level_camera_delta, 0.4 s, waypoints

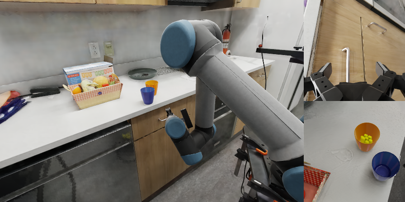R 90 483 699, 7 48 88, 32 82 -47, 85. Camera 583, -2 45 89, 100 5 0

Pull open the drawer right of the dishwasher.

R496502514500500500457
